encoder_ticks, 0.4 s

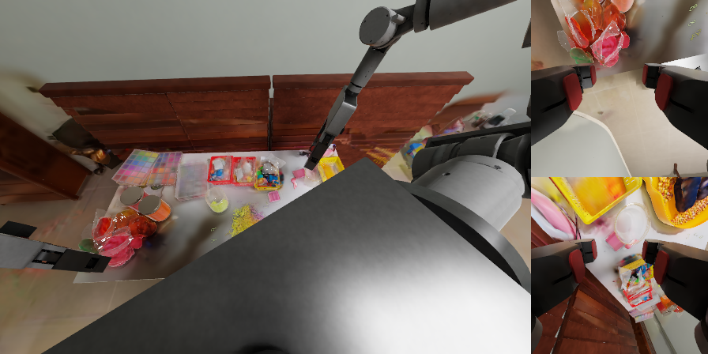R joints 37 36 113 91 134 -53 -30, 426 -460 133, 0 29 -96, -58 78 24, 106. L joints -156 -65 139 -112 -79 126 -33, 448 370 216, 0 1 -100, -71 -70 -1, 106. Torso joints 526. Base. Head -32 58. Camera 131 -31 735, 45 -28 -85, -53 -85 0
2466,2461,3336,3085,3576,1445,1704,106,271,1307,3627,772,1154,3485,1670,106,526,0,0,2048,1686,2706

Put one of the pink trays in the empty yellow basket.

2500,2673,3238,3114,3658,1539,2125,106,271,1306,3627,772,1154,3485,1670,106,526,0,0,2048,1686,2705
